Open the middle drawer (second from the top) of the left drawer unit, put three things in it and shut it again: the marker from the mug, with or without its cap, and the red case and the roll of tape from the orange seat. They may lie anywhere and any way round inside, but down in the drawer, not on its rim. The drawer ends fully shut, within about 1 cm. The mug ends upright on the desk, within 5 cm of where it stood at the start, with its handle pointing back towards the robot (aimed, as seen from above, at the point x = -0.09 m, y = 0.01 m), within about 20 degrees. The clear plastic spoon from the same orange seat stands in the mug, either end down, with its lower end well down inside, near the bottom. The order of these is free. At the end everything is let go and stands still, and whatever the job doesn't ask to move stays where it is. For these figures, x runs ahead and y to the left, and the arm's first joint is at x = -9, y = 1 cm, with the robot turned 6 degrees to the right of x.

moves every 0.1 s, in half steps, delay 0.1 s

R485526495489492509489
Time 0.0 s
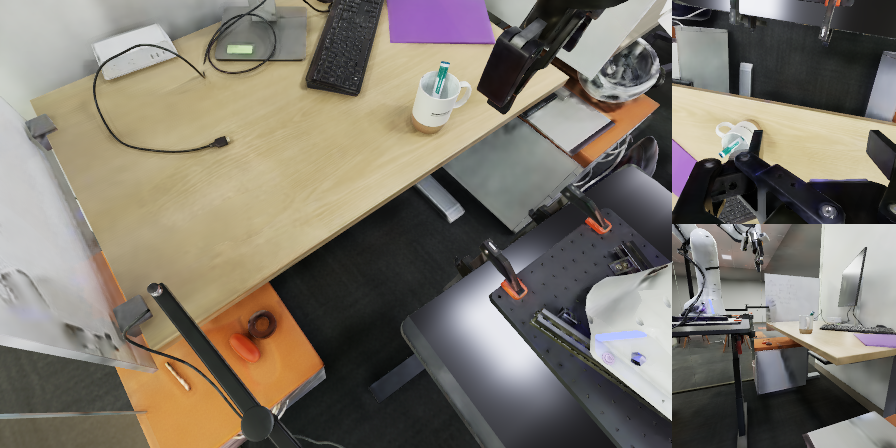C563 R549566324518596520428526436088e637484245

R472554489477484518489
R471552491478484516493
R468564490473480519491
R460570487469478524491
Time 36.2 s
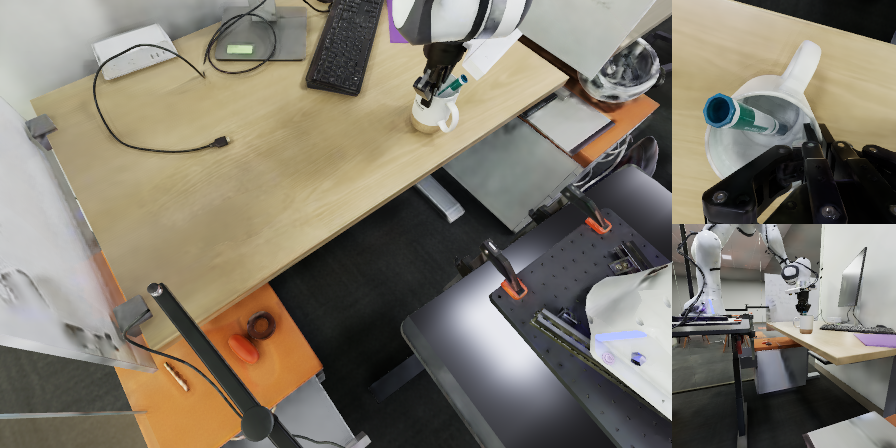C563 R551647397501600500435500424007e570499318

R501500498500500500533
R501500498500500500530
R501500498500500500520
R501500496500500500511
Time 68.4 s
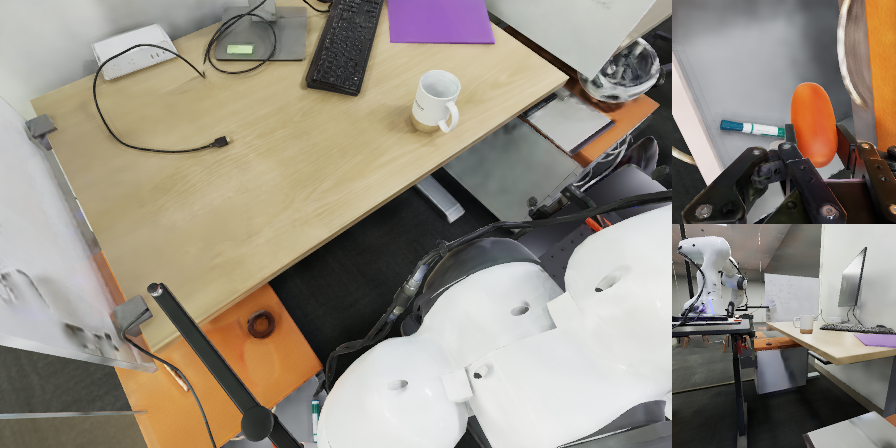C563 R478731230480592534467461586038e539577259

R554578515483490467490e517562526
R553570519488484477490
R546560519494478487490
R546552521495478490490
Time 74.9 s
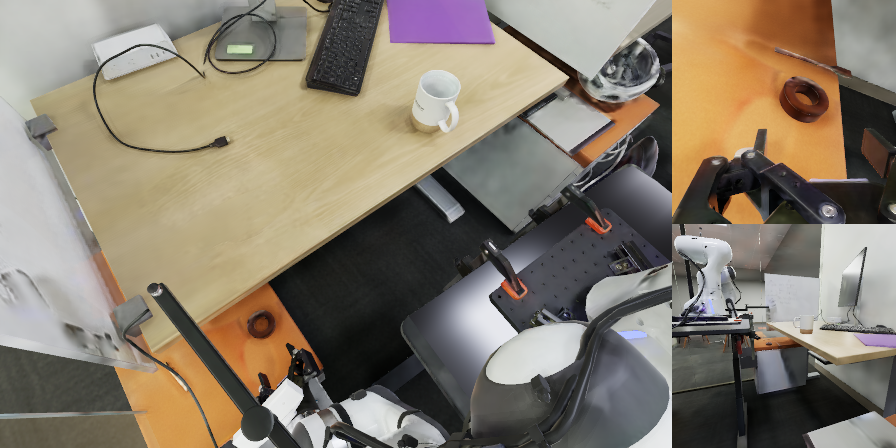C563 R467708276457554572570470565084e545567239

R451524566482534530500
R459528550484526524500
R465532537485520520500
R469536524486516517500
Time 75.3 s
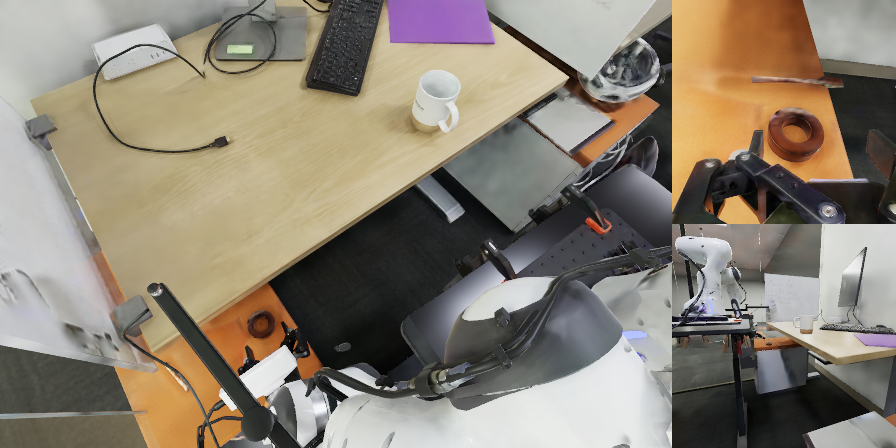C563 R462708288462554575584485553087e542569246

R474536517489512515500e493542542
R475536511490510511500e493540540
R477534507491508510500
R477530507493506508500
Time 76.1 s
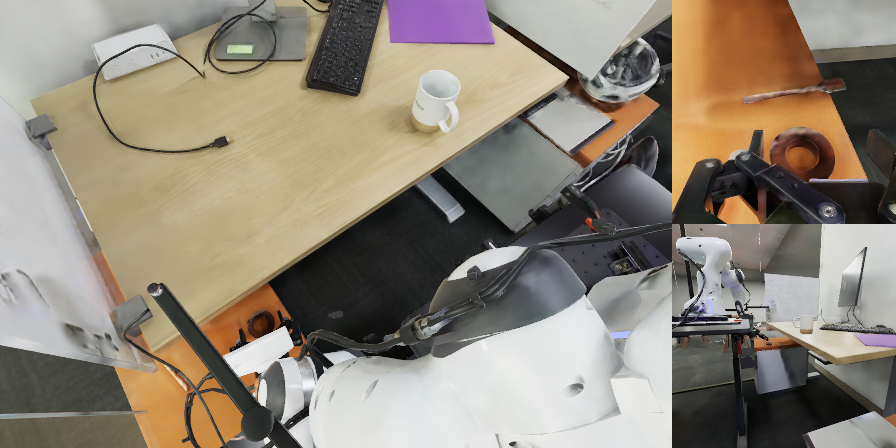C563 R458710295465555576590497544087e540572253

R485526493
R489526490
R489524488
R489524488
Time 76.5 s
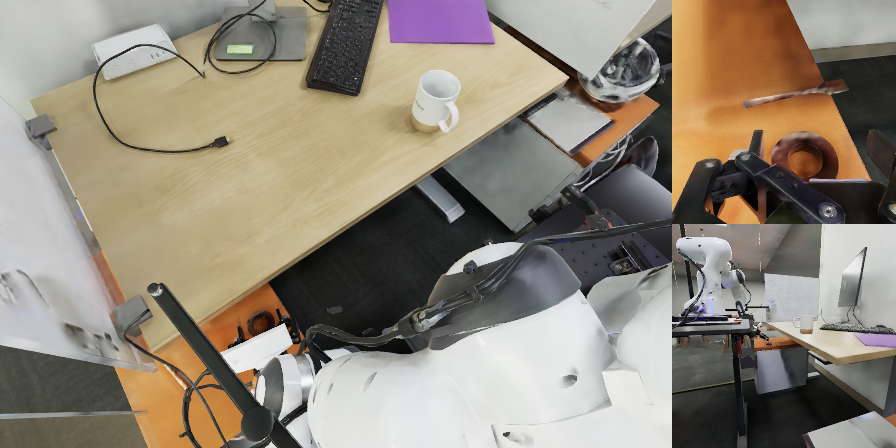C563 R457711296465555576590498543087e539573254

R491524489
R490520491
R489512494
R489504496
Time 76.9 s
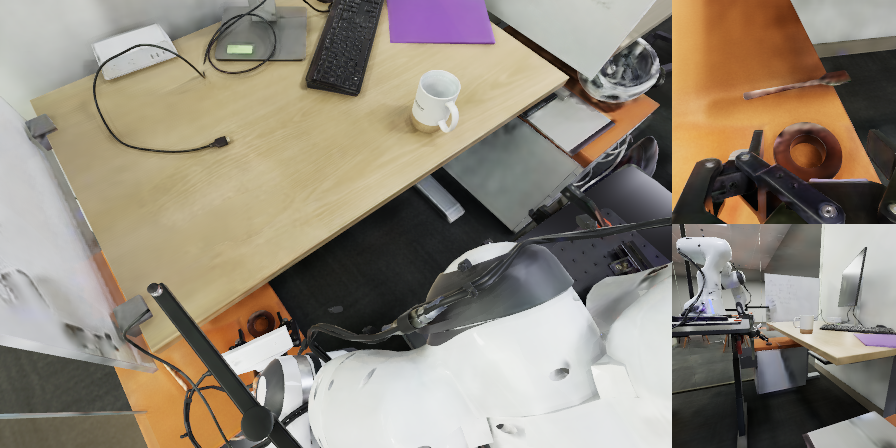C563 R457713295465556575591500542087e540575255

R492498499
R496496499
R500494500
R502496501
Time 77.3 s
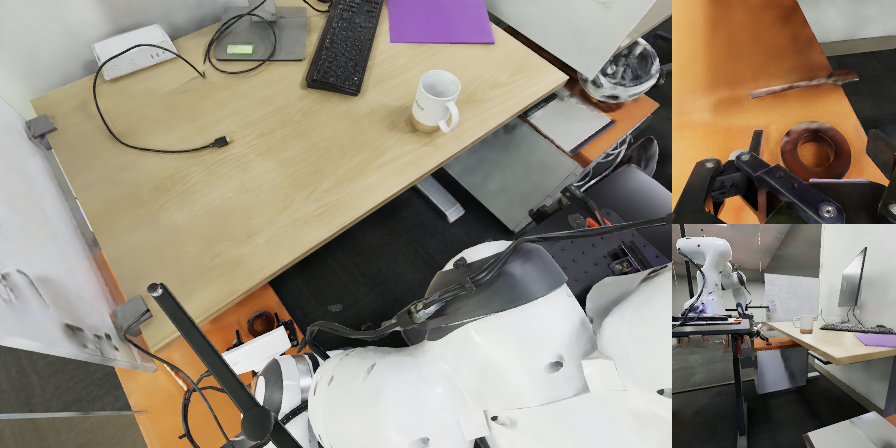C563 R456714295464556574590501543087e540577256

R504496501
R504496501
R504496501
R502496501
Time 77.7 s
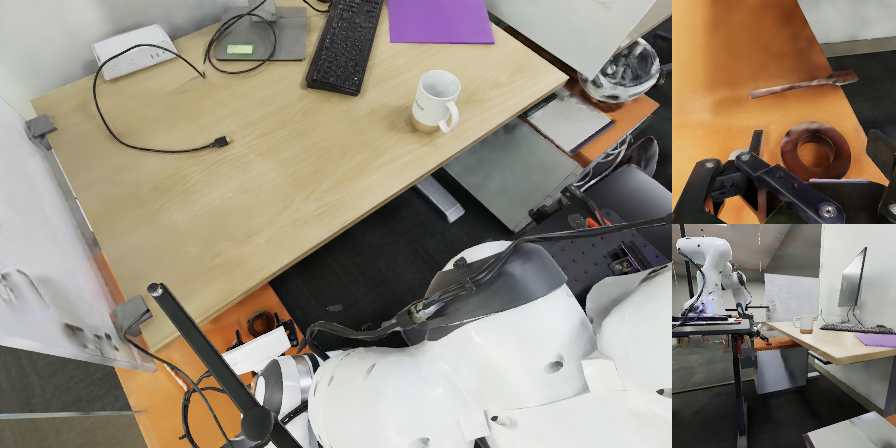C563 R456714295464556575590500543087e540577256

R503496499
R503498499
R503498499
hold
R500512506
R499522510
R498528512
R498534514498500499500
R494536513
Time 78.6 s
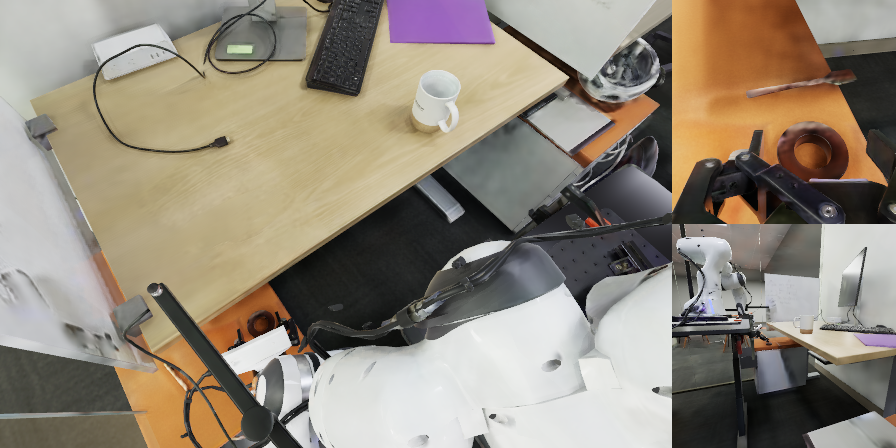C563 R456715296465556575590499543087e540578256

R493536510
R491536508496500501500
R490534505e504536533
R490534505e504536533
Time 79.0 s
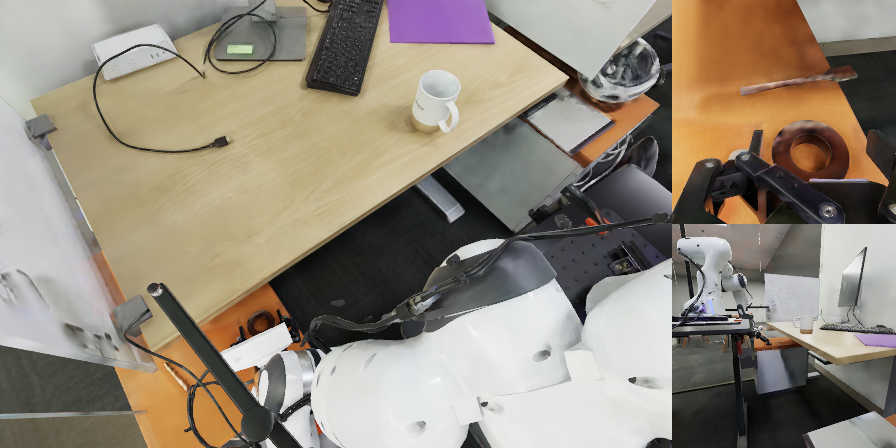C563 R456718298465556575590498543087e540581258

R489532507
R489526507
R492520506
R494516500
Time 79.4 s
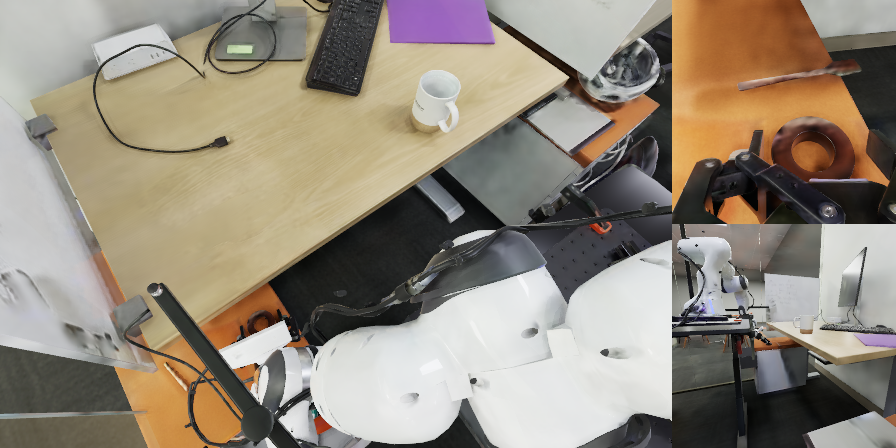C563 R456721299466557574590499543087e540583261

R494514498
R494512498
R494512500
R496512501
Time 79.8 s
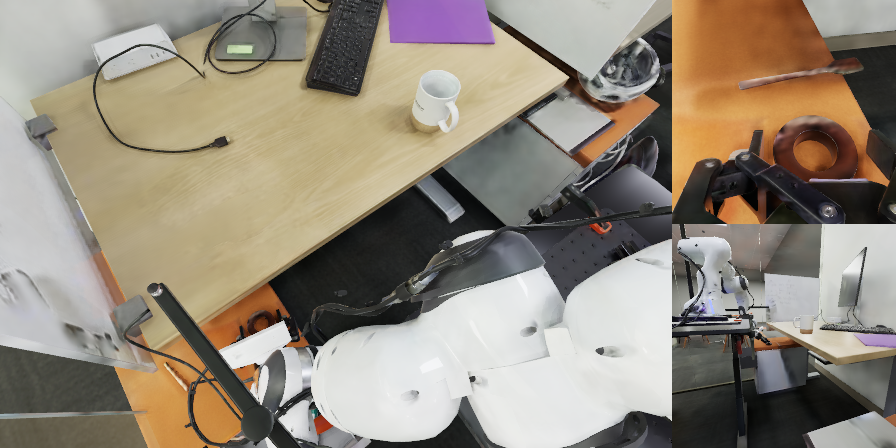C563 R456721298465557574590499543087e541584262

R497508501
R497506501
hold
hold
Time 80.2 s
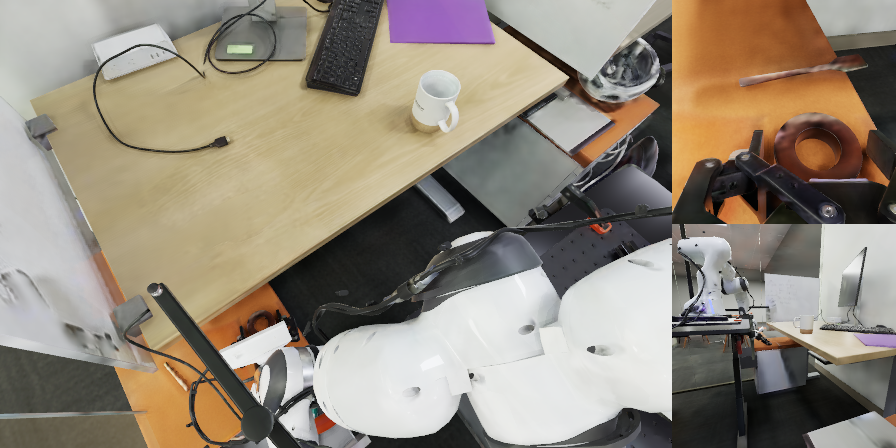C563 R455723299465557574590500543087e541586262

hold
hold
hold
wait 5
R502498501498500499460
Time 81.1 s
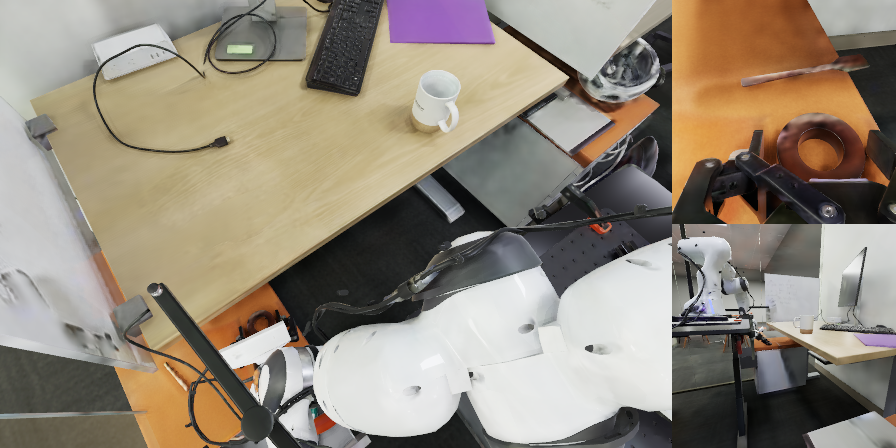C563 R455723298465557574590500543087e541587263

R502498501498500499460
R502498501498500499460
R503498499498500499460
R506500500498500499460
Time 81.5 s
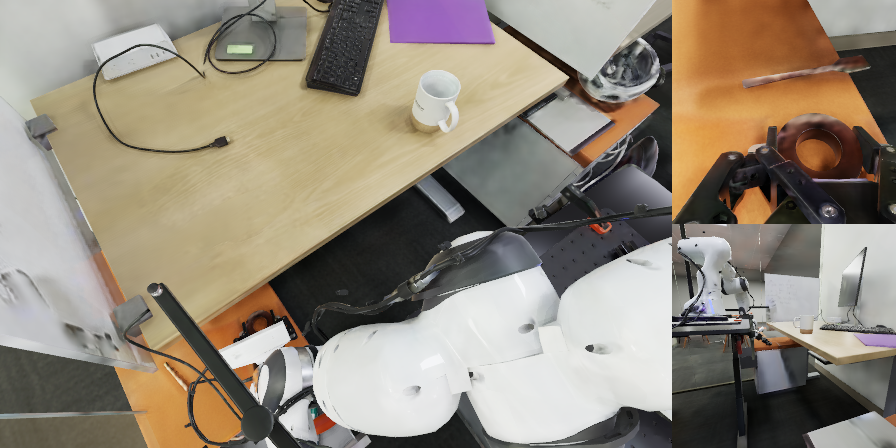C563 R455722299464557574590500543066e541586263

R504500499498500499460
R522464505499504497460
R537428510497508495490
R553420523499516491490
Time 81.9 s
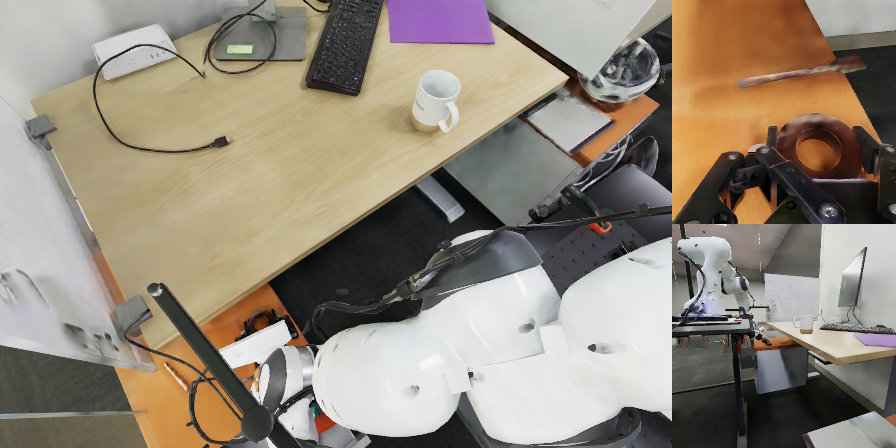C563 R456722299466558574590498543066e541584262

R565418533499522489490
R579428542497528489490
R570448537497524491490e480416517
R574454543497526489490e483424526
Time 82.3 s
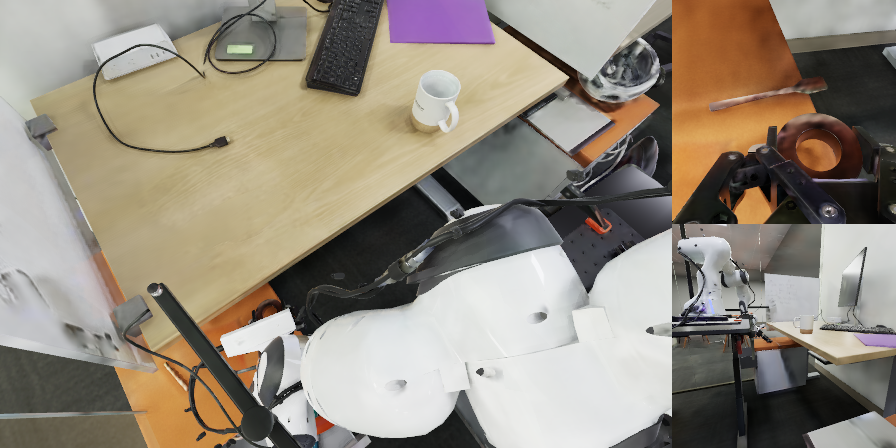C563 R463713304474560576593493536066e537571262

R575454547498528487490
R580450553497528484490
R562456541498524487490
R565450540495524484490
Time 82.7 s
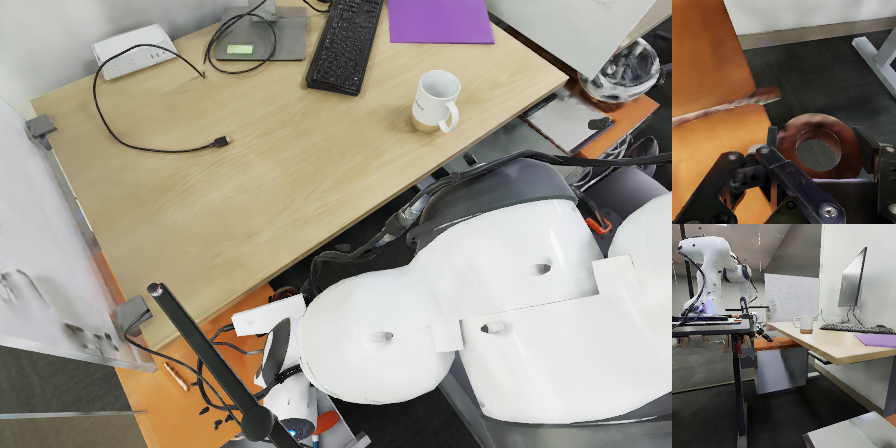C563 R473709310486563577596488526066e535562267

R571448540490524480490
R579444542486524479490
R592432540477522474490
R603422533470520469490
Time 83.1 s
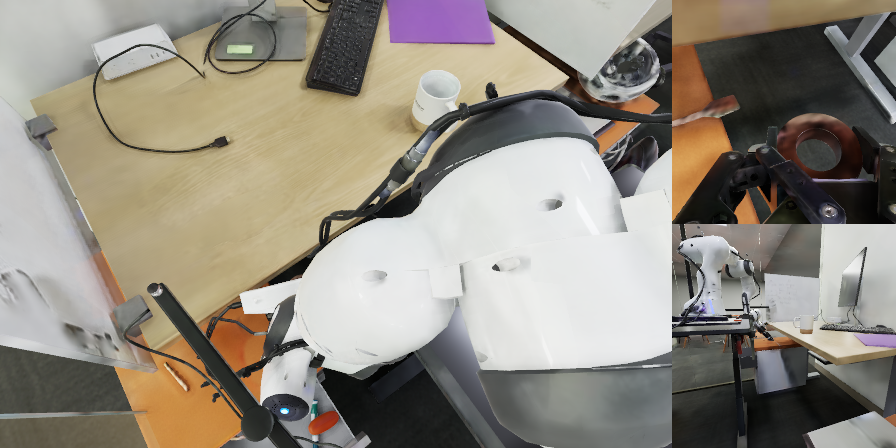C563 R483704316500567574596480518066e534553273

R598406517462520469490
R591390504455518469490
R571376494454520473490
R559370487454522475490
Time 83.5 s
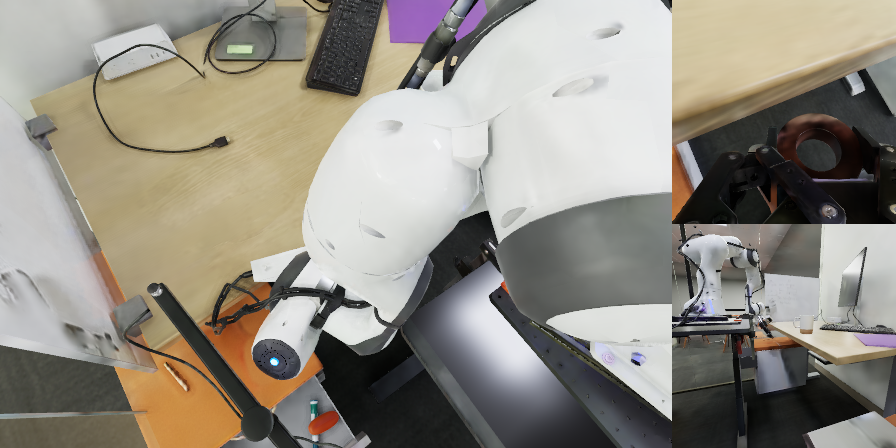C563 R496693319517578561594468515066e536537285

R542372488452524478490
R534376492454524481490
R525388500454526485490
R517400506453528489490
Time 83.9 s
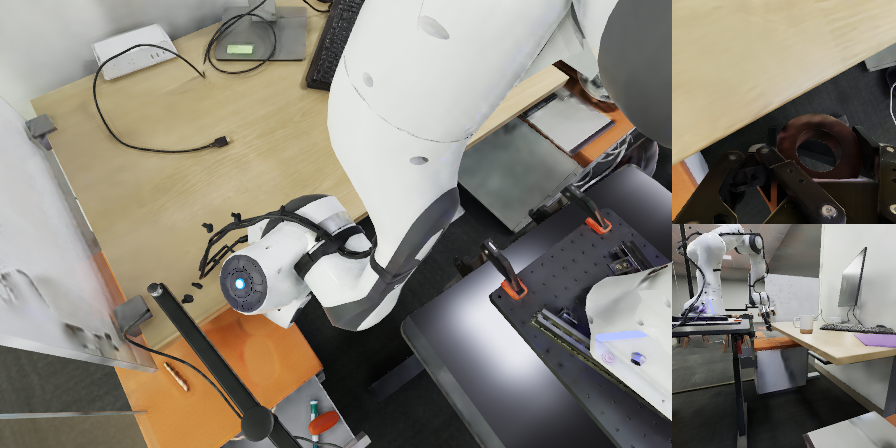C563 R500676317530588537592462514066e544520299

R508416513452528493490
R499430516453528497490
R490448524453528504490
R481462525453528508490
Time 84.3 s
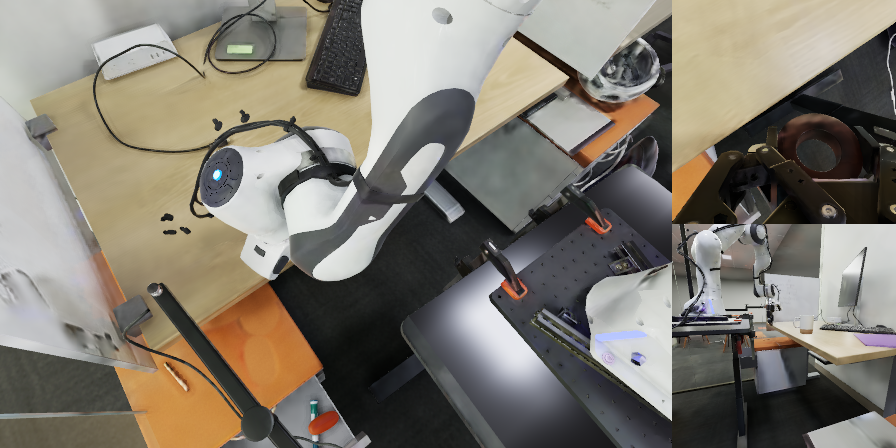C563 R500663319535593512592464511066e554511311

R471476531452530512490
R464484533453530514490
R457496535455530517490
R451508535453530521490
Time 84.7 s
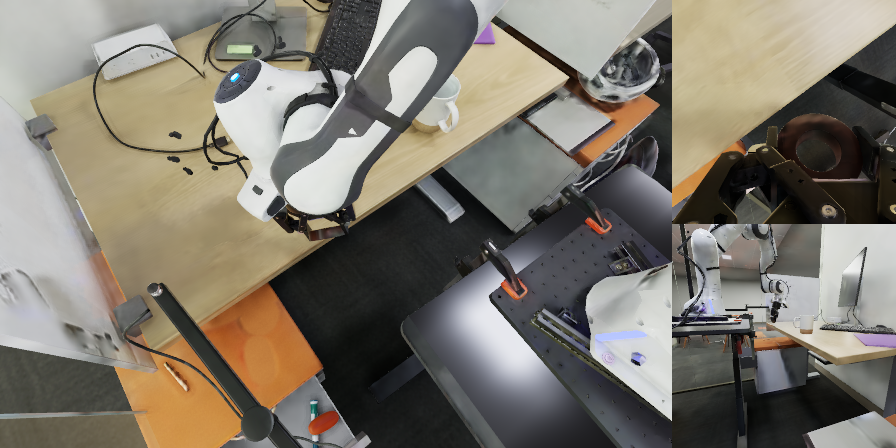C563 R498658325528595487596472506066e562510322

R446520531453528523490
R441528532453528527490
R442532530455528528490
R443532528460528527490
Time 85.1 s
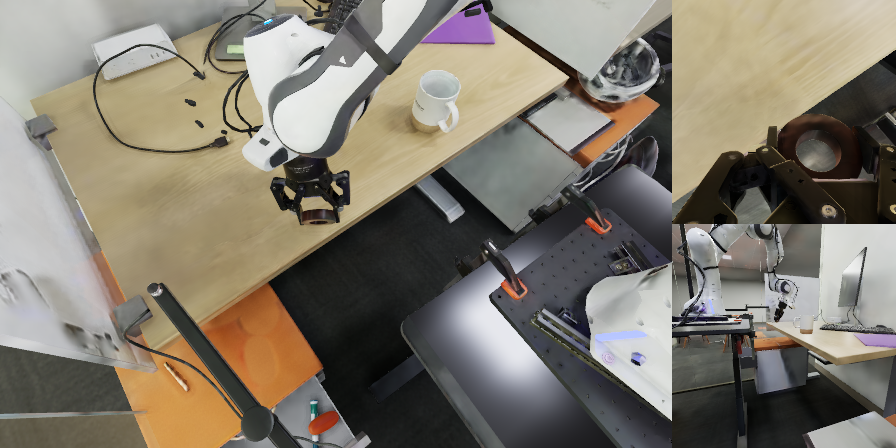C563 R493657331515593465599483498066e568515333

R447528521467524525490
R451530514472520521490
R458530507478516516490
R463530505481514513490
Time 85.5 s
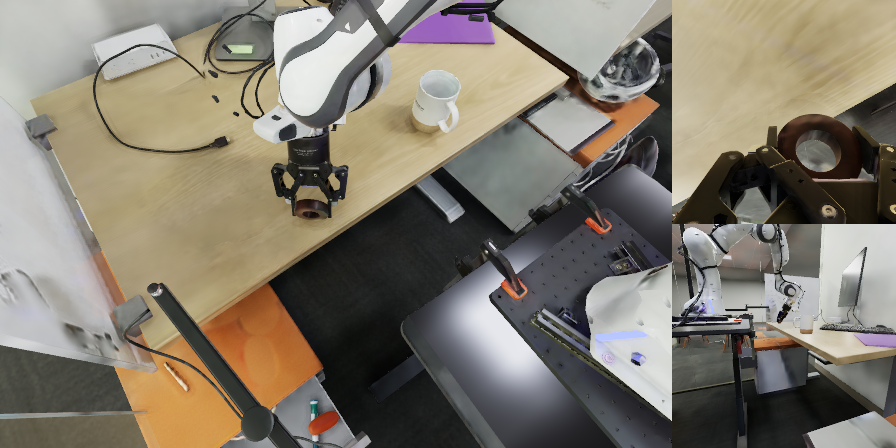C563 R489660334501588452599493491066e573522342

R465530504484512512490
R468530507486512510490
R470530509486512510490
R474526508487510508490
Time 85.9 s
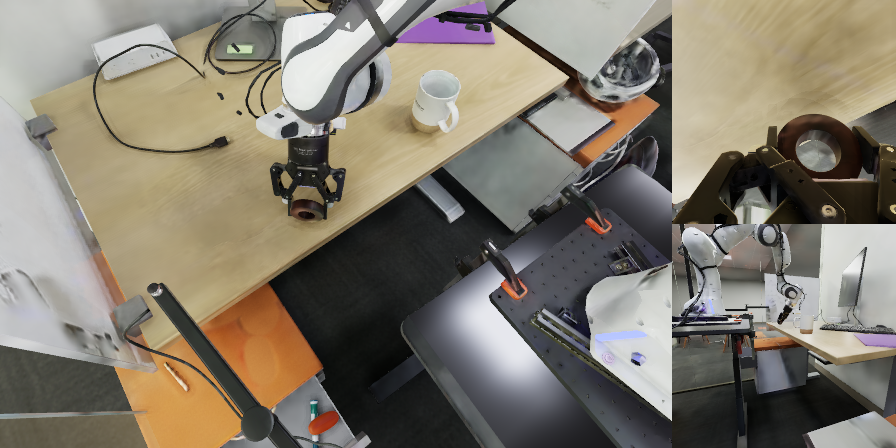C563 R487662335496585447599497488066e575527345

R477520505489510507490
R480516502490508505490
R483514501492508504490
R483512501492506504490
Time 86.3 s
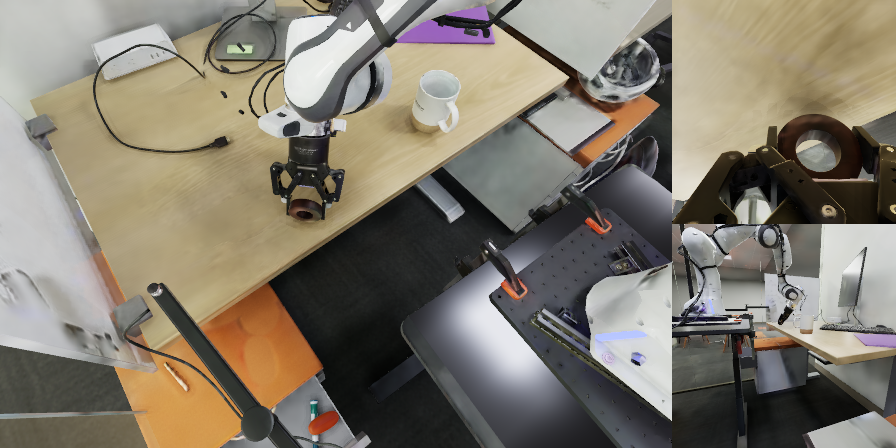C563 R486664336493584446599499486066e575529346

R483514501493506502490
R487514502495504503490
R491512501
R496508501
